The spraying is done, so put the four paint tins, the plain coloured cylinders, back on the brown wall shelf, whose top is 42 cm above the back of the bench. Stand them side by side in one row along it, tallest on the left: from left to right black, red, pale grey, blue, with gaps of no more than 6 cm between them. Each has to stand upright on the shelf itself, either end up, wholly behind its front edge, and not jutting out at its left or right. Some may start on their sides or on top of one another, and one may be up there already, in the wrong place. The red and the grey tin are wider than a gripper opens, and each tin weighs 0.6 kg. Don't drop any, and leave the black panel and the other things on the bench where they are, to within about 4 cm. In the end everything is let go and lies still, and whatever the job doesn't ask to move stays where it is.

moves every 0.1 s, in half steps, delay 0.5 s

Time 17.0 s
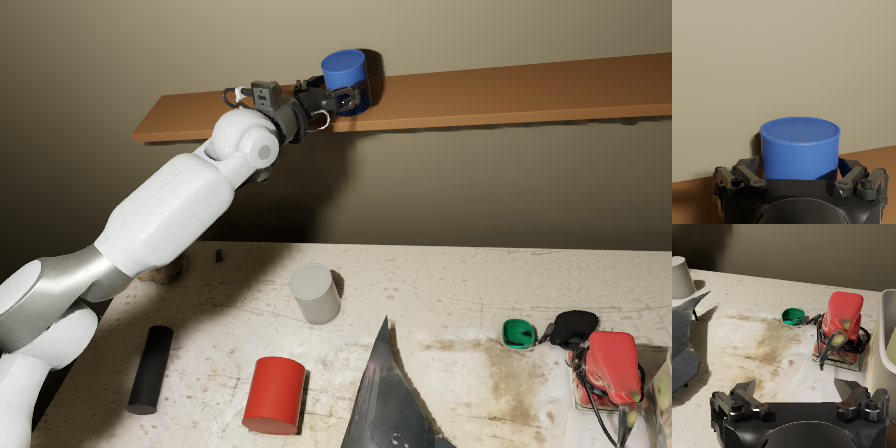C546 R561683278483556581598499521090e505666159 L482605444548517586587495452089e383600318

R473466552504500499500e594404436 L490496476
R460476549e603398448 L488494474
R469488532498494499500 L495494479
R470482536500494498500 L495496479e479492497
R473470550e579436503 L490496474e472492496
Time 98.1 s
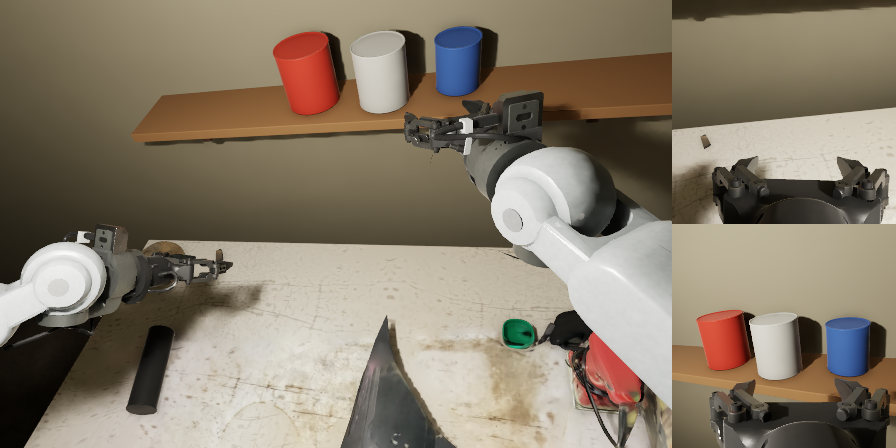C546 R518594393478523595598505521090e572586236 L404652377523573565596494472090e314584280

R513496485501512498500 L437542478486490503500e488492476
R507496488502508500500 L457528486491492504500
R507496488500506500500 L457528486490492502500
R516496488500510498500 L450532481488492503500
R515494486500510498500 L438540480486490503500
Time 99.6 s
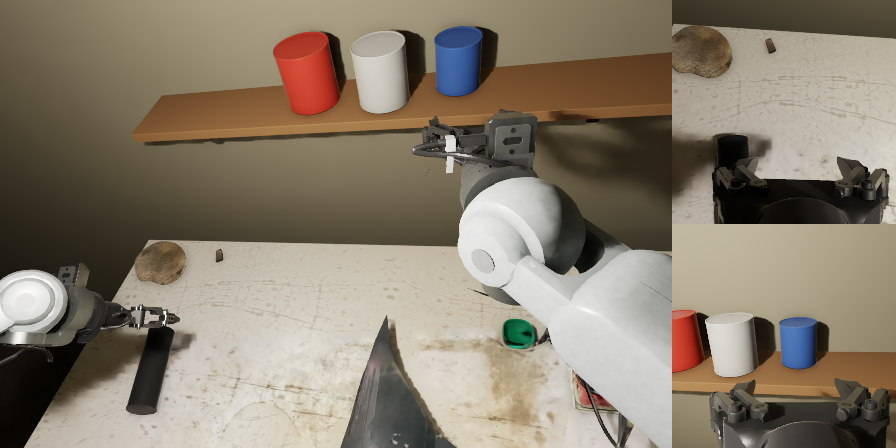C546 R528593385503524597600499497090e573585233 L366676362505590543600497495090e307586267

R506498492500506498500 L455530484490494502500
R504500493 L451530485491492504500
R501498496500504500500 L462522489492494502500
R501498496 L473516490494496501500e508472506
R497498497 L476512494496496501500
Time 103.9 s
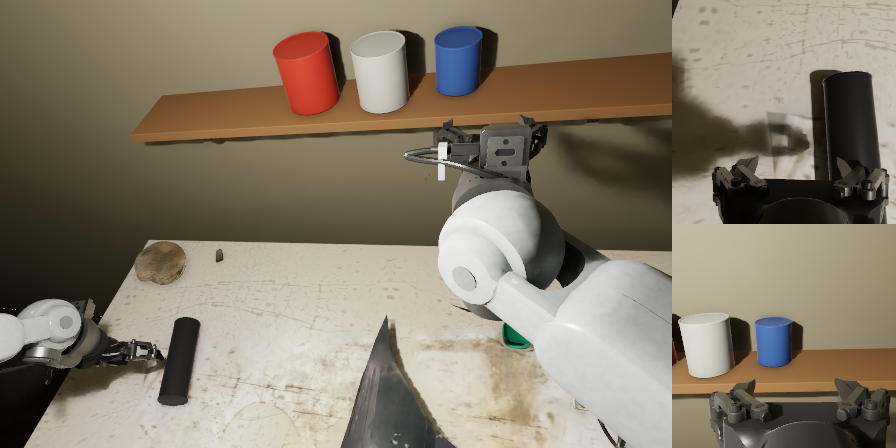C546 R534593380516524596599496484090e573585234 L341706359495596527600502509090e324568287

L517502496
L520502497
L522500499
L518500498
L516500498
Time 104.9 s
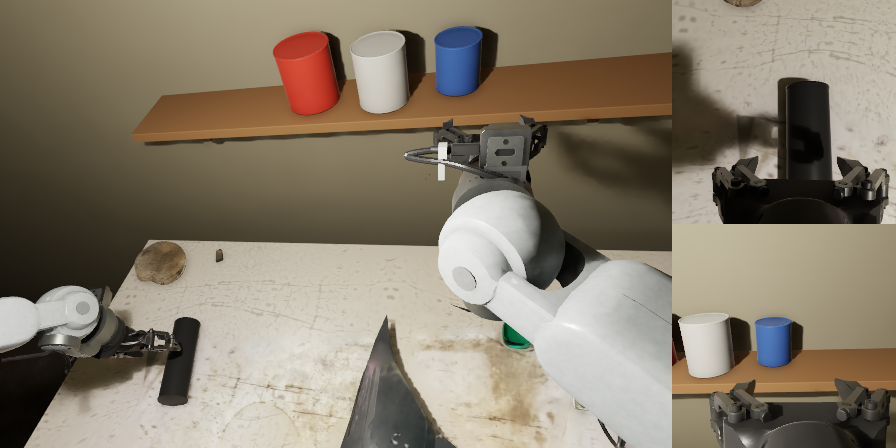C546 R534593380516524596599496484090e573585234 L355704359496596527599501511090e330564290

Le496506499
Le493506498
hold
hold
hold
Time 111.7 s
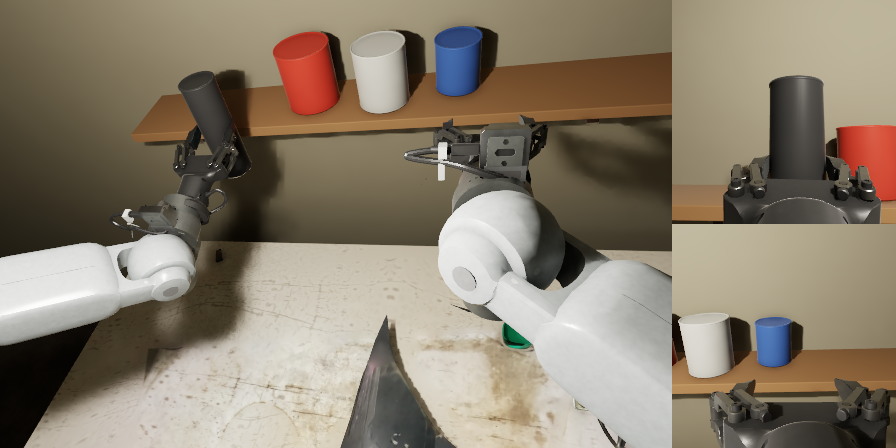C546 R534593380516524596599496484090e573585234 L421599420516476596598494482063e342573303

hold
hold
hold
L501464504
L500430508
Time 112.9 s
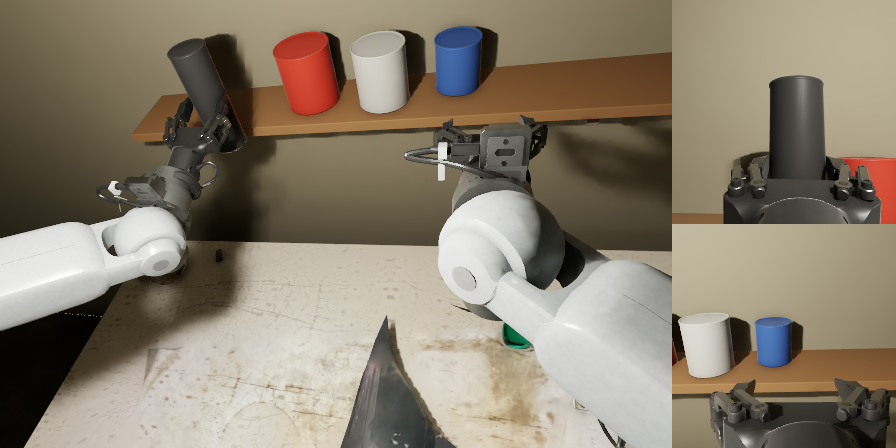C546 R534593380516524596599496484090e573585234 L423585426517474595598493481063e342571303

L502508549e529528520
L509510564e541534525
L513512571
L502508549
L497510540
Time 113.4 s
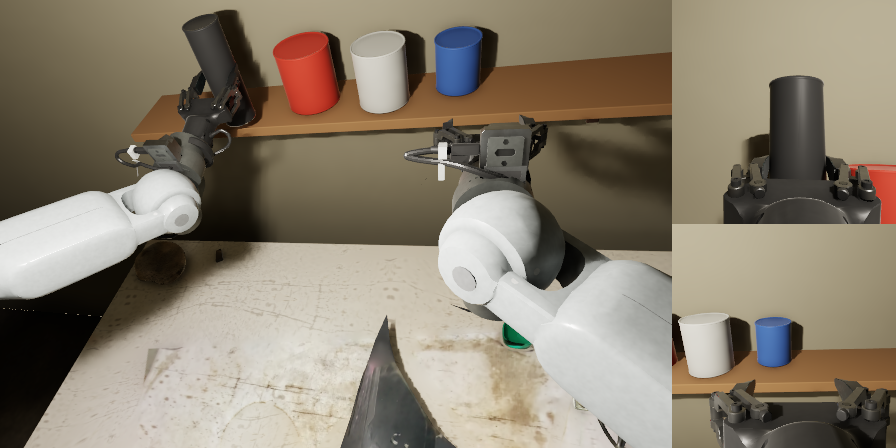C546 R534593380516524596599496484090e573585234 L426584441517474595598493481063e352575309

L504518540
L507522537
L503518530
L498512525
L499510515
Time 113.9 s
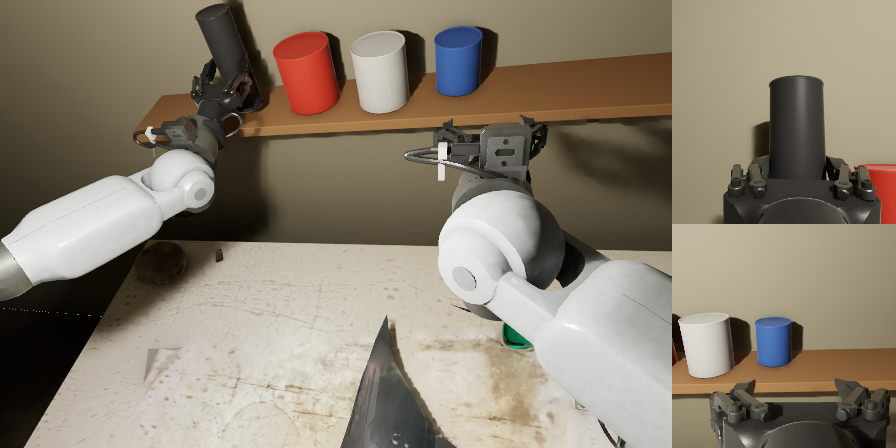C546 R534593380516524596599496484090e573585234 L428585454517474595598493481063e360580313

L499514506
L501518504
L501520504
L502518501
L502518501
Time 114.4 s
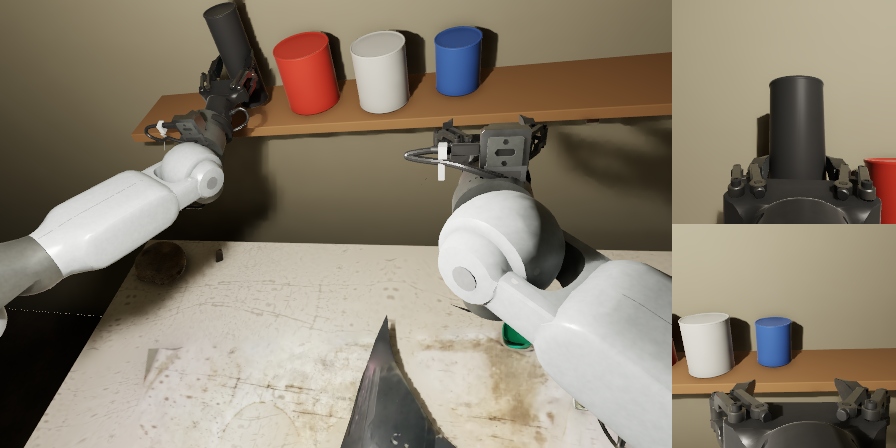C546 R534593380516524596599496484090e573585234 L430587460516474595598493481063e367584316

L502518501
L502514501
L502510501
L502508501
L502508500
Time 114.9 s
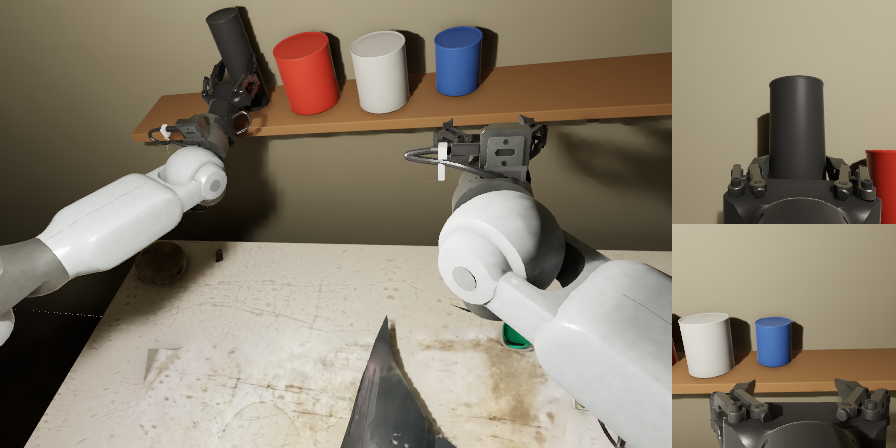C546 R534593380516524596599496484090e573585234 L429590461516474595598493481063e368585316

L502508500
L502508500
L502508500
L502508500
L502508500
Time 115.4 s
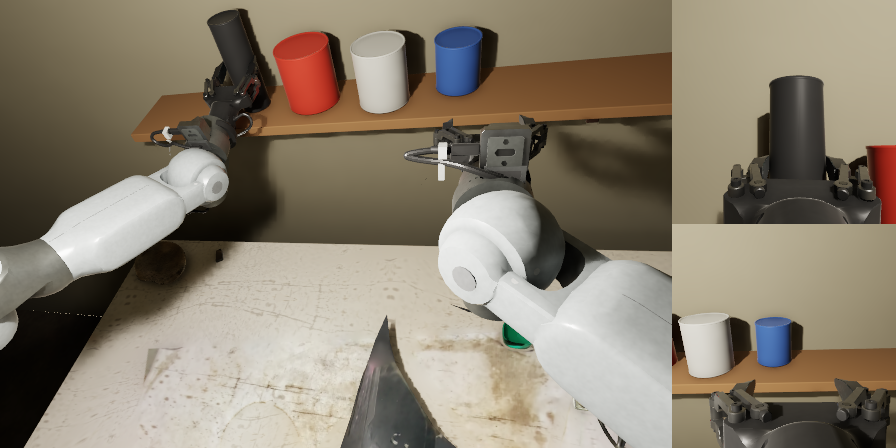C546 R534593380516524596599496484090e573585234 L429591461516474595598493482063e368586316

L502506500
L502506500
L502506500
L502506500
L502504500
L502504500
L502504500
L502504500
L502504500
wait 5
L500504500500500500528
L500502500500500500528
L500502500500500500525
L492490502502500500508
L492488502
L490490502
L494492501
L498496500
hold
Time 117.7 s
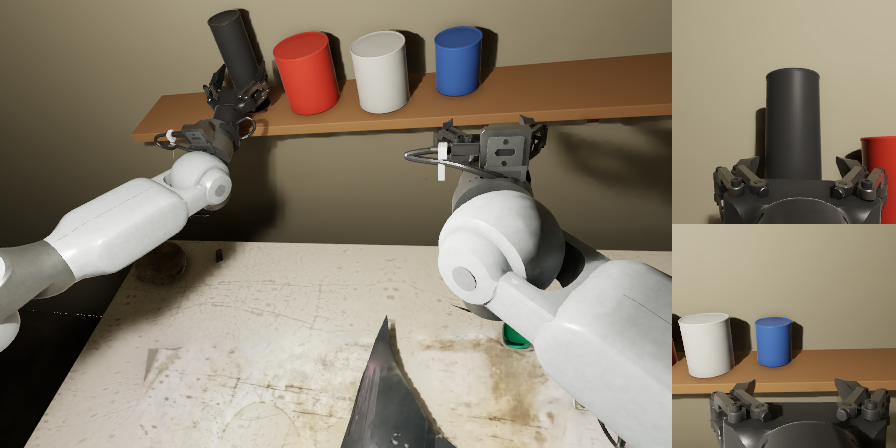C546 R534593380516524596599496484090e573585234 L431593461517475595598493481088e368587316

hold
hold
hold
L494496475
L489494447
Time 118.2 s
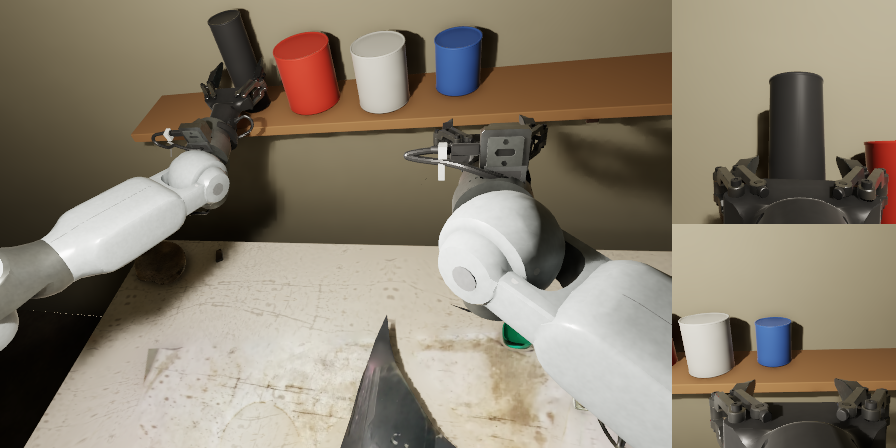C546 R534593380516524596599496484090e573585234 L430592461517474595598493481089e366585316

L489496431
L498500424
L503502444
L497504445e456498482
L488504435e445500476
L482504434
L488502435
L487506439
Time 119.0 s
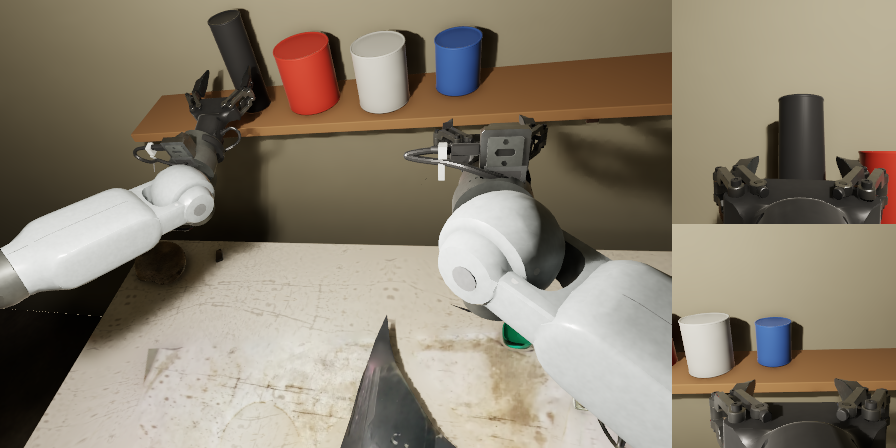C546 R534593380516524596599496484090e573585234 L425589447516474595598493482089e354581311

L483508448
L490508457
L494506468e476510487
L494506475e481512490
L495506479
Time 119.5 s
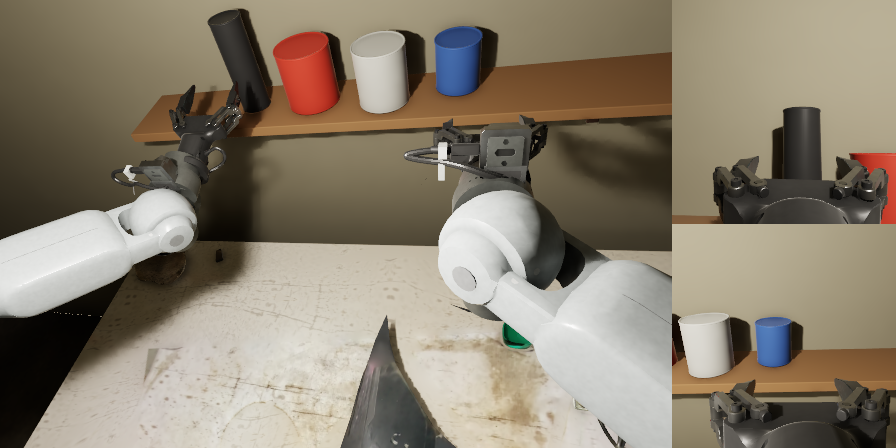C546 R534593380516524596599496484090e573585234 L421589434516474595598493481089e343579306

L495506481
L496504484
L497504486
L497506488
L497506488
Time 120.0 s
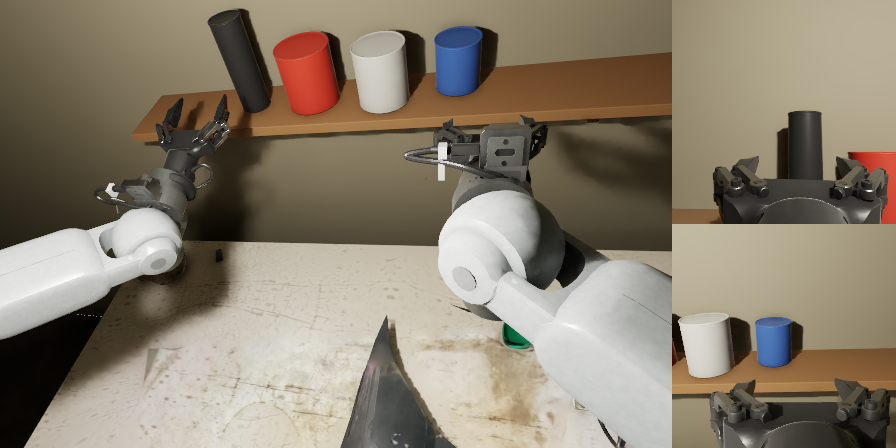C546 R534593380516524596599496484090e573585234 L417590425516474595598493481089e336580301

L495506489
L498506492
L499506496
L501506498
L500506498
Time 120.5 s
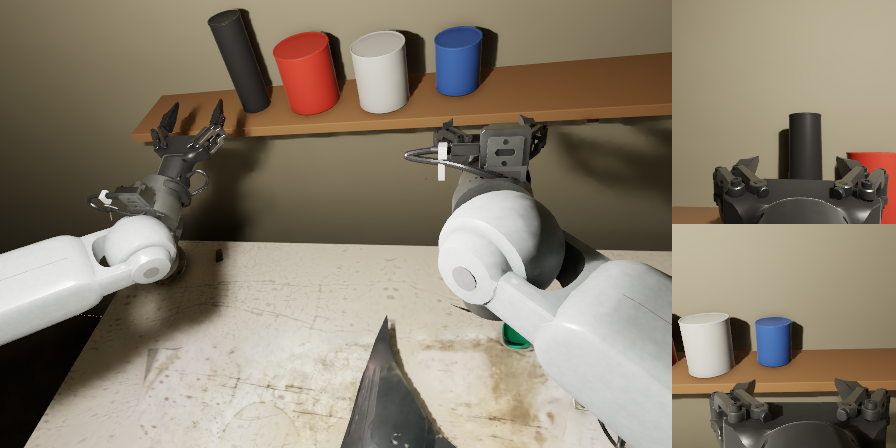C546 R534593380516524596599496484090e573585234 L416589422517474595598493481089e334580300

L500506500
L500506500
hold
hold
hold
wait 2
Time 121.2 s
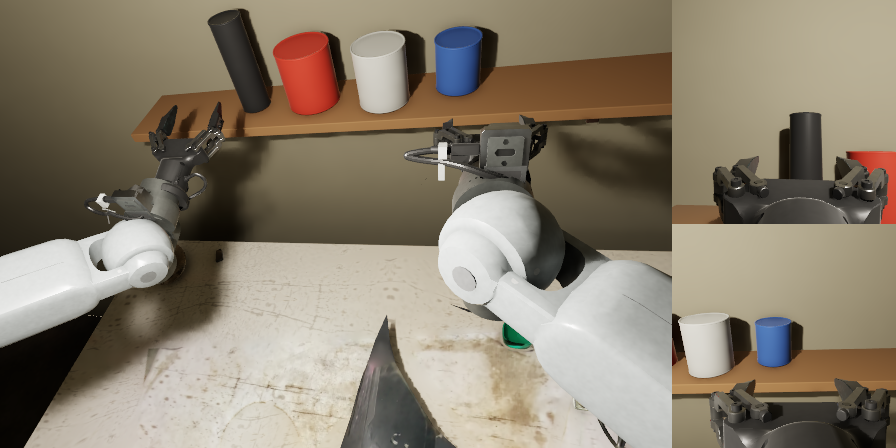C546 R534593380516524596599496484090e573585234 L416590421517474595598493481089e333580299

hold
hold
hold
hold
hold
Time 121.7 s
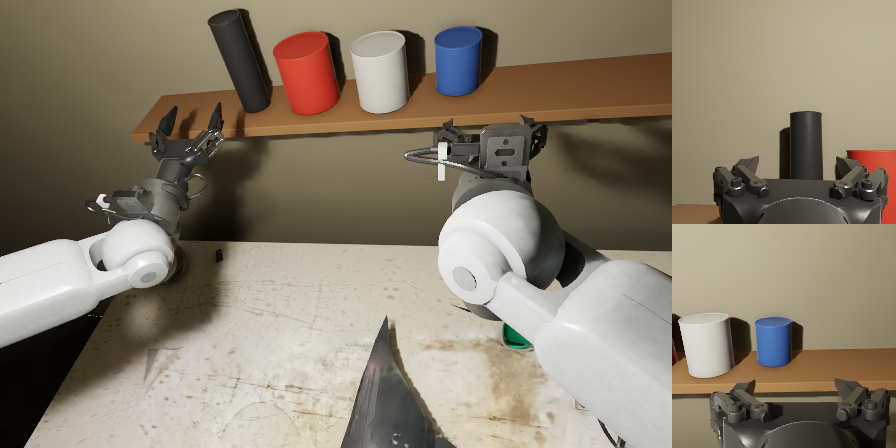C546 R534593380516524596599496484090e573585234 L416590421517474595598493481089e333580299

hold
hold
hold
hold
hold
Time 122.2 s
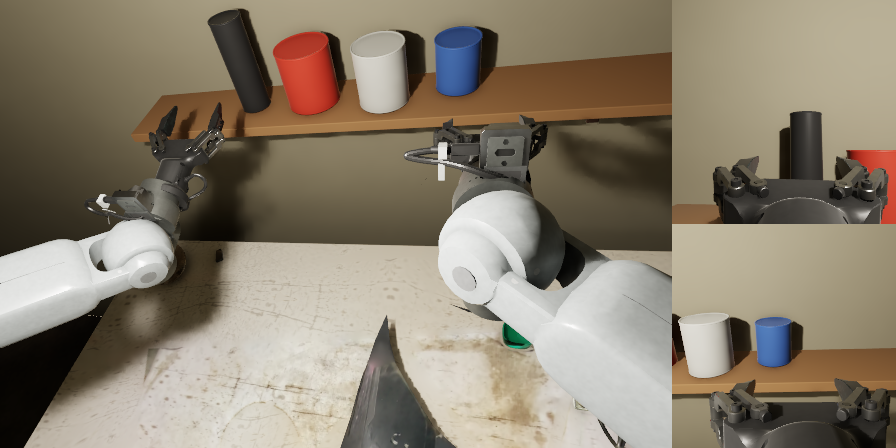C546 R534593380516524596599496484090e573585234 L416590421517474595598493481089e333580299

done
